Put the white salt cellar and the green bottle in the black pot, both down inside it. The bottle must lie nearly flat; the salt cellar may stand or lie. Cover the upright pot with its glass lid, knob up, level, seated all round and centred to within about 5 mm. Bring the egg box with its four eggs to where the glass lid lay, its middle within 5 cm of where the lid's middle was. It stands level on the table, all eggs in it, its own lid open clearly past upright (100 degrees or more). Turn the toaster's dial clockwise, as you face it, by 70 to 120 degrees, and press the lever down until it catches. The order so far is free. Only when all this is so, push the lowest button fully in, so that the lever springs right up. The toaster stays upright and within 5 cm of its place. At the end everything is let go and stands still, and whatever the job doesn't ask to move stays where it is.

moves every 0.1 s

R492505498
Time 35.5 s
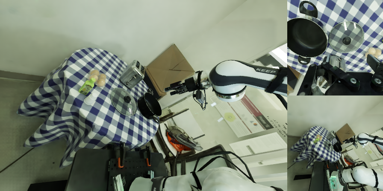C527 R591539365487597519411497455088e616440240

R484510495499500499500
R462522489497501498494
R444533485496501497494
R429542482496502497491
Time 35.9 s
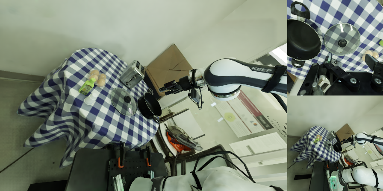C527 R581545361489598516411498454081e614439243

R422548481495502497495
R421550480495502497491
R421550481494503497495
R421550482494503497492
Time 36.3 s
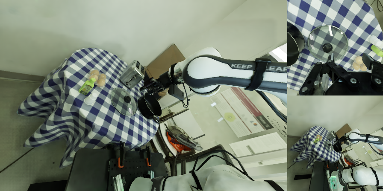C527 R558559353494599511411499455071e607438253

R420550484494503497495
R418549486494503497491
R417549488494502497495
R420548489494502497491
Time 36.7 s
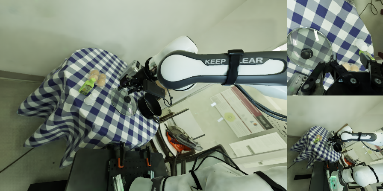C527 R535573345497600505410500456061e597440268

R423546491494502497495
R439537496496502498495
R453528500497502498500
R472516504
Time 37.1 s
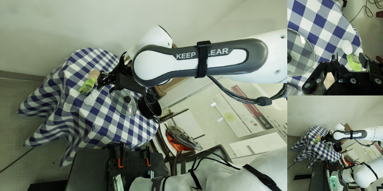C527 R518584341500600500410500456056e587444281

R485507507
R492501507
R496498506
R497497505
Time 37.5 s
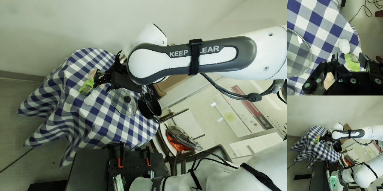C527 R516586342500600499410499457056e585446284

R498497504
R499498503
hold
hold
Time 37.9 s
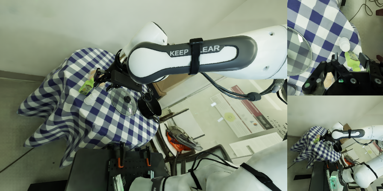C527 R515585343500600500409500457056e585446284

hold
hold
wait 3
R499508499
R499517499
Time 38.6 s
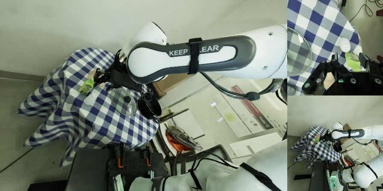C527 R515585343501600500409501458056e585446284

R498530499
R497540500
R496542502
R496540503
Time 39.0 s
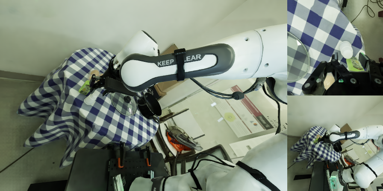C527 R516596342502600499410501457056e581450290

R496529503
R495520504
R495510504
R496504504
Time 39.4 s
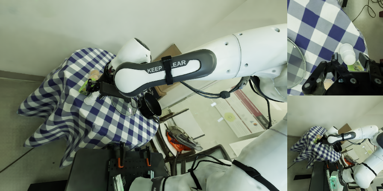C527 R516602342502600498410501457056e579453294

R497500503
R497499503
R498499502502500502460
R498500502502500502460
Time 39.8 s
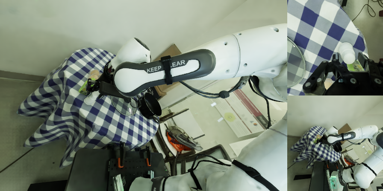C527 R515602342501600499410501457047e578453294

R499500501501500502460
R500501500501500501460
R502501499500500501468
R502501498500500500471
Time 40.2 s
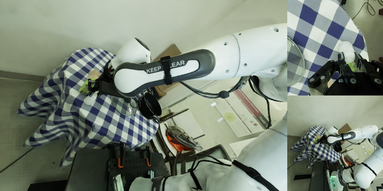C527 R514602343500600500409500457029e578454294

R502501498500500500471
R502501498500500500471
R502501498
R502501498
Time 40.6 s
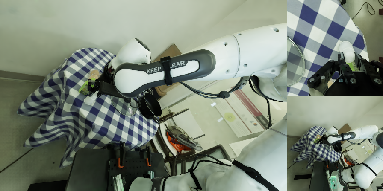C527 R514602343500600500409500457029e578453294

R502501498
R502501498
R502501498
R502501498
R502501498
R502501498
R502501498
R502493498
R502486498
R504466500
R505445502
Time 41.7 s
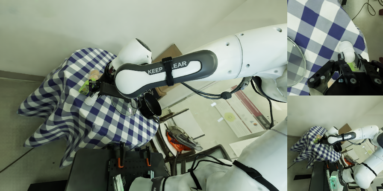C527 R516600342501600500409501458029e580452292

R523434517
R541430530
R561438542
R572447548
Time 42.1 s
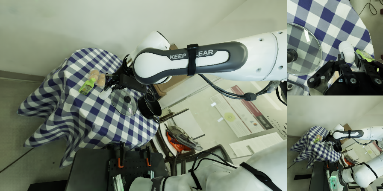C527 R527585351501600500409501459029e588446285

R576455550
R574459549
R572461549
R570461549
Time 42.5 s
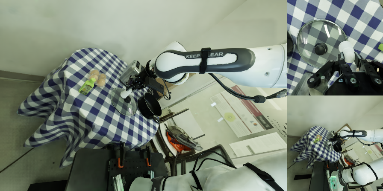C527 R552576366502600501409502459029e596443281

R568464552
R568468555499498502490
R568475558499498502490
R569481560499498502490
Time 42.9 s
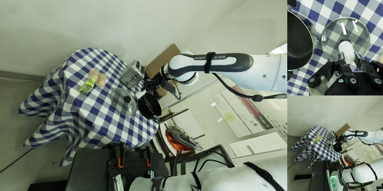C527 R576569380502600501409502459029e601443282

R568490563498498502490
R568497565498498502490
R568501567498498503490
R569503569498498503490
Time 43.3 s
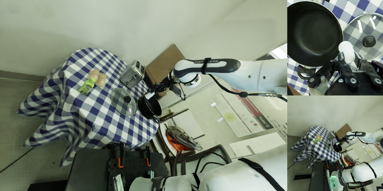C527 R599569395502600500408502460029e605446291

R566503567499498503490
R563502566499498502490
R546500555499497502490
R531498545499497503490
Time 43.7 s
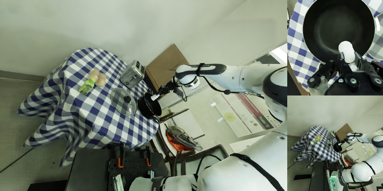C527 R619571409503600500408502460029e608452302

R513496532499497503490
R502494523500498503490
R497492517500498503490
R496491514500498503490
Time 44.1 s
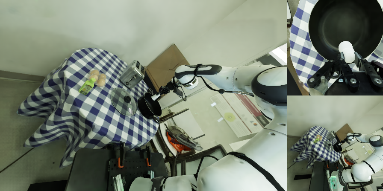C527 R622573413503600499409502459029e609455306

R496490512500498503490
R496491512500498503490
R497492511501498503490
R498495508
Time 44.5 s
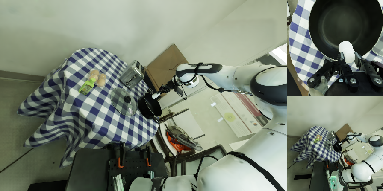C527 R621570415501600499409501458029e609456307

R499498504
R501500501
hold
hold
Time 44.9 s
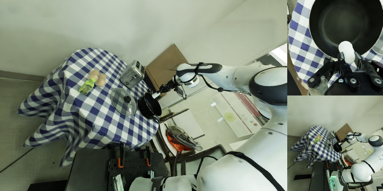C527 R621570416500600500409500457029e610456307

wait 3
R500508499
R500516499
R500535499
R500552499
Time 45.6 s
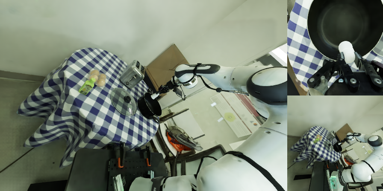C527 R621575416500600499409499458029e610458309

R501564500
R501571500
R501563501
R501554501
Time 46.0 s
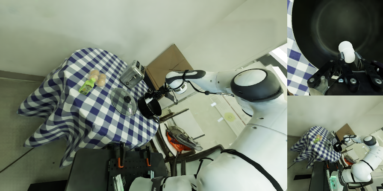C527 R621594415500600498409499458029e610465316

R501535502
R500520503
R500507504
R500500505
